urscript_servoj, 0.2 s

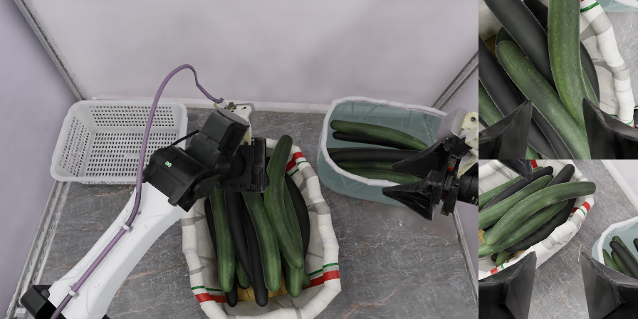R joints -13 87 118 -83 -59 -52, 305 -238 406, 49 77 -40, 86 -51 5, 47. L joints -38 111 121 -58 5 -30, 367 -14 276, 47 -48 -74, -26 -88 40, 53. Camera 70 20 888, 49 -1 -87, 0 -100 1
servoj([-0.2244, 1.5252, 2.0620, -1.4508, -1.0296, -0.8995]) # right
rq_move(117) # right
servoj([-0.6567, 1.9378, 2.1198, -1.0140, 0.0792, -0.5269]) # left
rq_move(99) # left

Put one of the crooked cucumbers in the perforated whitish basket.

servoj([-0.2473, 1.5070, 2.0281, -1.5156, -1.1388, -0.9348]) # right
rq_move(115) # right
servoj([-0.6908, 1.9668, 2.1443, -0.9570, -0.0347, -0.6318]) # left
rq_move(101) # left
